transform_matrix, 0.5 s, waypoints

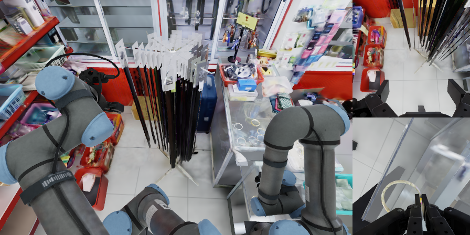R 226 -402 39, -5 2 -100, 50 -87 -4, 5. L 372 370 632, 49 3 -87, -1 -100 -4, 87. Camera -64 76 1142, 63 4 -78, 5 -100 -1
right matrix: 0.865 0.500 -0.050 0.226 0.501 -0.865 0.021 -0.402 -0.033 -0.043 -0.999 0.039; gripper: 0.005
left matrix: 0.869 -0.006 0.495 0.372 -0.023 -0.999 0.029 0.370 0.494 -0.037 -0.869 0.632; gripper: 0.087

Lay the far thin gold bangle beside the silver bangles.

right matrix: 0.865 0.500 -0.046 0.296 0.501 -0.865 0.021 -0.407 -0.029 -0.042 -0.999 0.129; gripper: 0.000
